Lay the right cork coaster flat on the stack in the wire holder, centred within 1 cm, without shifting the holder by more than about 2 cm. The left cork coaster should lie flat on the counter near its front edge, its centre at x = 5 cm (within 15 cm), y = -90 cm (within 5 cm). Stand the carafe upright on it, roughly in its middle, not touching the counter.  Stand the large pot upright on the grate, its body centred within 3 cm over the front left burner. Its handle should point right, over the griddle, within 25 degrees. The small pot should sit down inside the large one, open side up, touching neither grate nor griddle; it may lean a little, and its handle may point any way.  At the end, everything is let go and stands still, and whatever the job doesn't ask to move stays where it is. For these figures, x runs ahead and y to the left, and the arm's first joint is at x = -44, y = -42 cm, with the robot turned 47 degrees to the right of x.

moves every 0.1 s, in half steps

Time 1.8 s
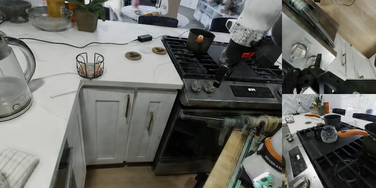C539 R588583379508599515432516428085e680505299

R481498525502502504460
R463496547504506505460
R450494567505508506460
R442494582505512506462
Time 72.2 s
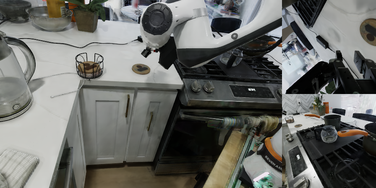C539 R527573425513553584446575461024e625492340

R604494522482524522500
R601496519484522521500
R599496520485522523500
R599498520485522523500
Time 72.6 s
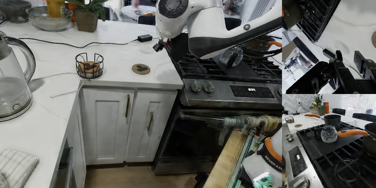C539 R541571430519559578435567465024e633490338

R596498519485522523500
R597498521483524524500
R597500521483524524500
R593500521485522523500
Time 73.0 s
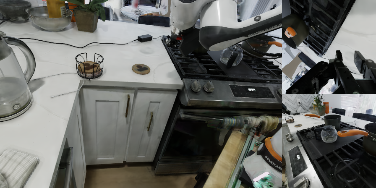C539 R555570436523566572424558470024e641489335

R593500521485522523500
R593500521485522523500
R590500520485522523500
R590500520485520523500
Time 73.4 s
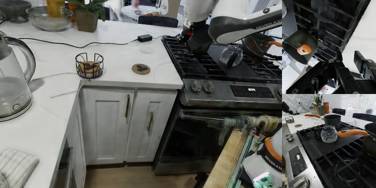C539 R568570441525572565415549478024e647489333

R588502521484520521500
R586502520484518521500
R587502522484520521500
R587502524485520523500
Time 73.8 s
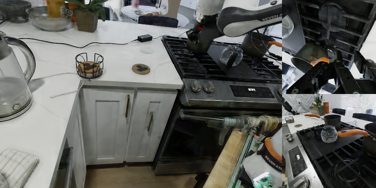C539 R582569447526578556409539487024e651489331

R585502523485518523500
R583502524485518523500
R583502524485520523500
R580502523486520522500
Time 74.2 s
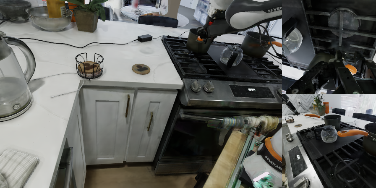C539 R596570452525584547405530497024e655489331

R579502526486520522500
R579502528486520522500
R575500530486520522500
R577498534489520523500
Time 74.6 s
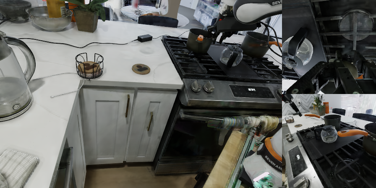C539 R609571456522589539403521508024e657489331

R576498536489520523500
R574498537488520521500
R575500539488520521500
R575504543488520521500
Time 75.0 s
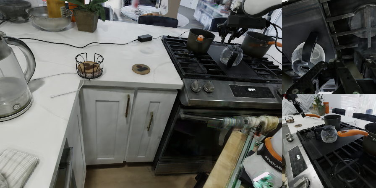C539 R622570461517593531402511519024e658490331

R575506543487520520500
R577510547487522520500
R577510547487522520500
R571510545486522518500
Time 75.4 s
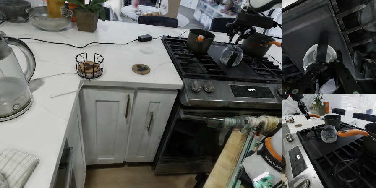C539 R635572466511596524405503531024e658489335

R551508535490514512500
R542508531492508506500
R533508526495502503500
R531508523
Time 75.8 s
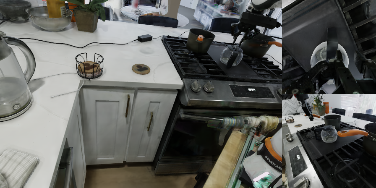C539 R642573470509597521406501535024e656489339

R530506521
R528504520
R522504518
R520502517
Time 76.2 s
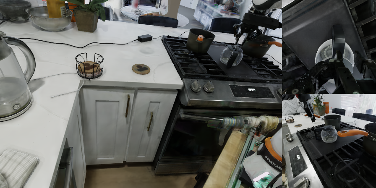C539 R646574471509598520407502536024e655489340

R518502518
R518502518
R516504519
R511502517
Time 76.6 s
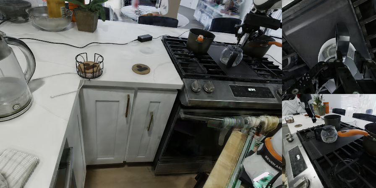C539 R649575472509598519407502536024e655489341

R505502515
R501500515
R500500513
R500500513
R500500513
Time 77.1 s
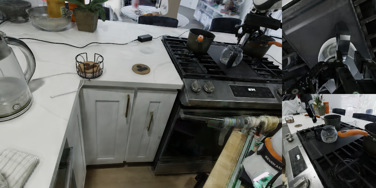C539 R649575473509598520406501535024e654489342

R501500511
R500500509
R500500504
hold
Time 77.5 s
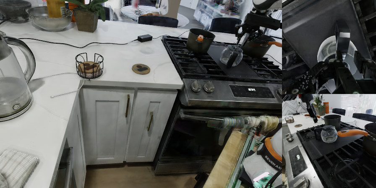C539 R649575474508598520406500535024e654489343

hold
hold
hold
hold
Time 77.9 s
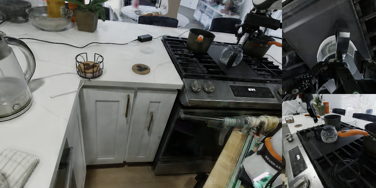C539 R649575474508598520406501535024e653489343

hold
R496524497501506502531
R496550497501510502531
R496548497500510500529
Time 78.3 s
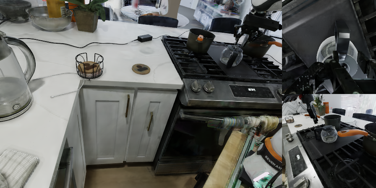C539 R649577474508598520407500536039e653489343

R497558495500510500521
R496556495500510500512
R497556495500510500500
R497542495501508502500
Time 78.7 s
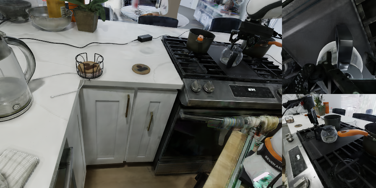C539 R649585474509598519408501539055e651490346

R497536495501506502500
R497530495
R497528495
R497528495
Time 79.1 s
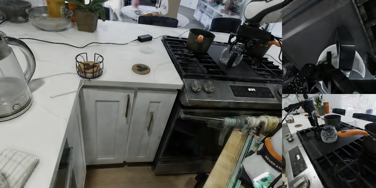C539 R649589474509598519408501540055e650490347

R497528495
R497526495
R497526495
R497522495
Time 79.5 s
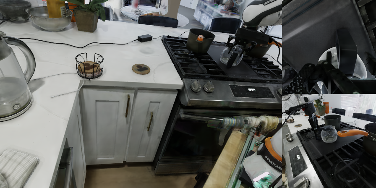C539 R649592474509598519408501540055e649490348

R499516494
R500510496
R500506496
R499506494
R499506494
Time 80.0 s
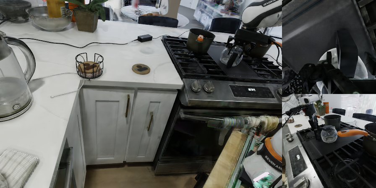C539 R649593474509598519408501540055e649490349

R499504494
R498502496
hold
R496498497
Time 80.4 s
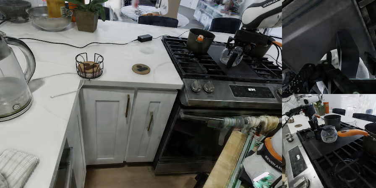C539 R649594474509598520409500541055e649490349

R496498497
R496498497
R496498497
R498498496
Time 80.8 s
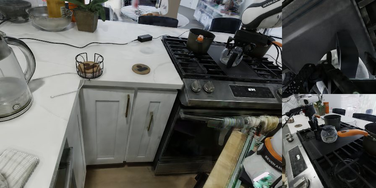C539 R649594474509598520409500541055e649490349

R499498498
hold
hold
hold
hold
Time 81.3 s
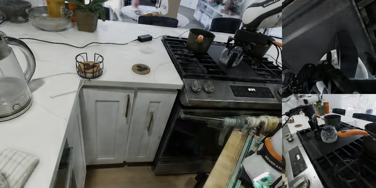C539 R649594474508598520409500541055e649490348

hold
hold
R502500499499500498460
R502500499499500498460
R502500499499500498460
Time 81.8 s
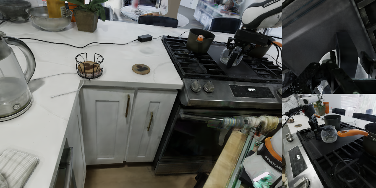C539 R649594474508598520409500541039e649490348

R502500499499500498460
R502500499499500498466
R502500499499500498473
R502500499500500500473
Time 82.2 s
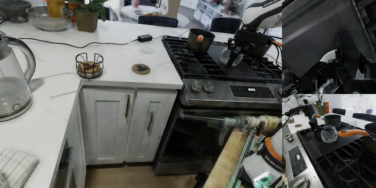C539 R649594474509598520409500541027e650490348

R502500499500500500473
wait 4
R502484495
R503468492502502499490
R502460463
R498454436
R493458428
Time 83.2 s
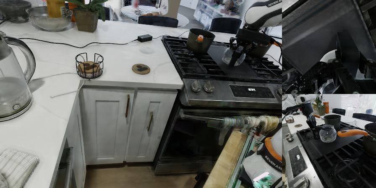C539 R650591469511598519409502542027e653489343

R486458413
R483460406
R480462405
R471462405502498504490
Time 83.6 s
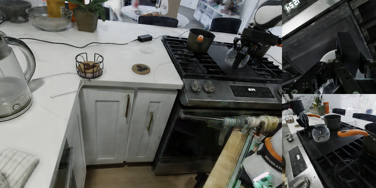C539 R647587457510598519409501542027e660490331

R468462407504494503490
R466464412504494503490
R460466415504494503490
R454468416503494501490
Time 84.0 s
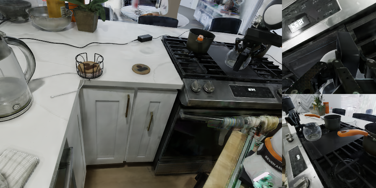C539 R641584444508598519408500539027e666493318

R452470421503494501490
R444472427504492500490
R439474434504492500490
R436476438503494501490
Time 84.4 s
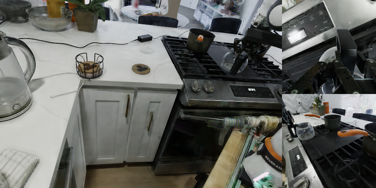C539 R632581434508597521406501535023e670496310

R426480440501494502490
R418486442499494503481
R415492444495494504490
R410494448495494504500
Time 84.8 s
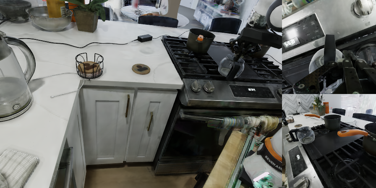C539 R621578426508597523405501531000e672498306

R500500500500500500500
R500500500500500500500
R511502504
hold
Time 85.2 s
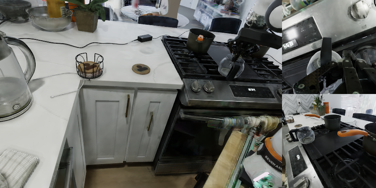C539 R620578425509597523405501531000e672498305

hold
Re502500504
Re502500504
R523494520496500502540
R547492537495500504540
R548490539495500504540
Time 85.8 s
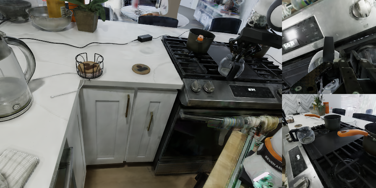C539 R623578427507597522405500532015e673499305

R560492549495502503540
R564494558494502501536
R552518550496502500528
R537542544495500498520
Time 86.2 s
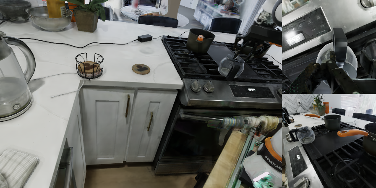C539 R631578431505598521406498533048e673498307

R520556532496500497511
R509560522
R506556517
R506540513
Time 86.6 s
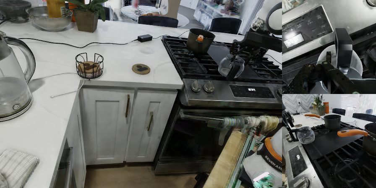C539 R632586433505598519405499532056e671496311

R508532512
R508528512
R508526512
R508528512
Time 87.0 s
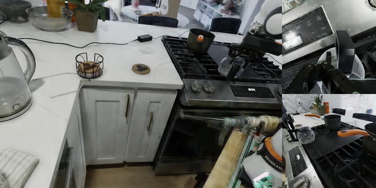C539 R632589433505598519405499532056e670496312

R506528513
R506528513
R508526512
R508520512
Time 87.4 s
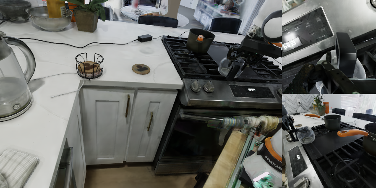C539 R632592433505598519405499532056e670495312

R508514512
R508508512
R508506512
R507506510
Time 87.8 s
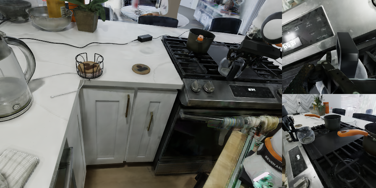C539 R633593434505598519405499532056e669495313

R504504509
R501502506
R500498504
R500496504
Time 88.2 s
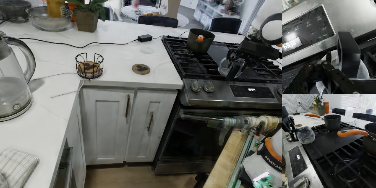C539 R633594435506598519405499533056e669494314

R499496503
R501496502
hold
hold
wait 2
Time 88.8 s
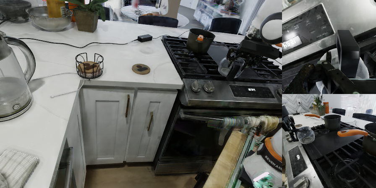C539 R633593435506598520406499533056e669494314

R499500498499500498460
R499500498499500498460
R499500498499500498460
R499500498500500500460
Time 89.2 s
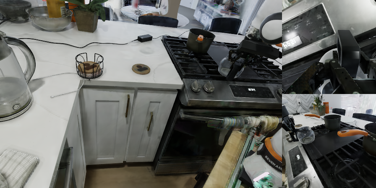C539 R633593435506598520405500533031e668494314

R499500498500500500465
R499498498500500500473
R499498498500500500473
R499498498500500500473
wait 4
R499488498
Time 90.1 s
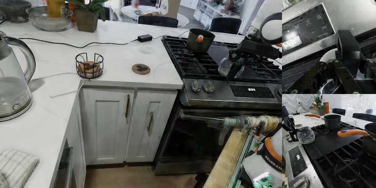C539 R633593435507598519406500533027e668494314

R499478498499498503490
R497466499
R496456500
R493462499
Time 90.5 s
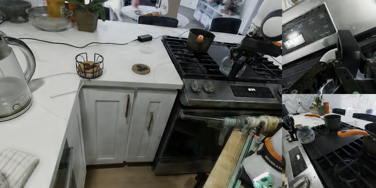C539 R634591435508598519406501533027e669494314

R490472498503496505490
R490482498503496505490
R489486496500496504490
R489488496
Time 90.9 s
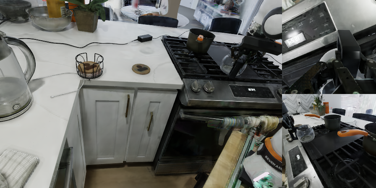C539 R634589435508598519406501533027e669495313

R490488498500496504490
R490490498501496506490
R494492496
R496496497
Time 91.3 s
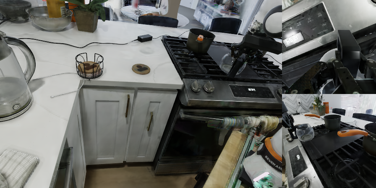C539 R633588435506598520405499532027e670495313

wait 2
R502504499
R502504499
R503504501
R478498486
R454492474
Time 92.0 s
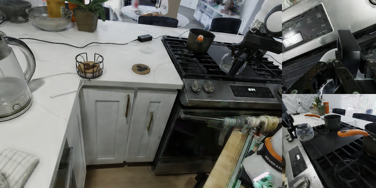C539 R632587434505598519405498531027e670495312

R428488462500498500490
R413484458502498499490
R421484461
R421486465502498499490
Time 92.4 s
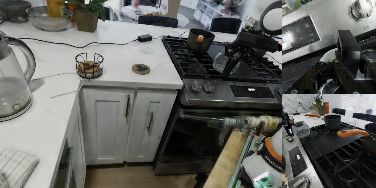C539 R620585429504598519404498528027e671496312

R420488468502498499490
R429488473
R423488475501498497490
R417488481
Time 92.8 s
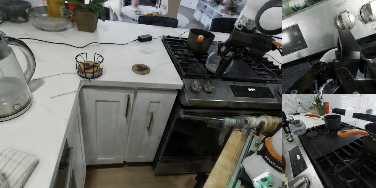C539 R608584424503598519403498524027e671495312

R424488486501498497490
R417490490
R412492494501498497490
R417496499
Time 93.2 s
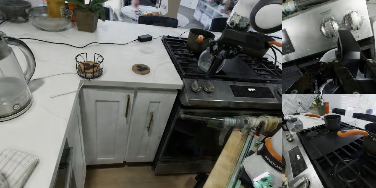C539 R597582421501598520402497521027e670494315

R411498499500498496490
R405498502
R411500506500500496490
R405502507500498496490
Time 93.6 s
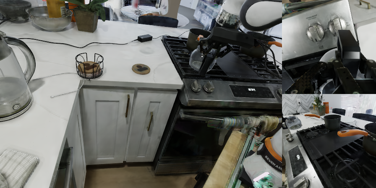C539 R585581419501598520402498517027e665492320

R402504508499498498490
R408504507
R402506510501498497490
R397506513
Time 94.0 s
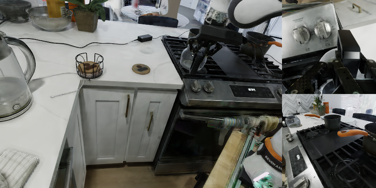C539 R573580418501598520401499514027e659490325

R403508512502498499490
R397512513500498500490
R393514514500498500490
R401514515
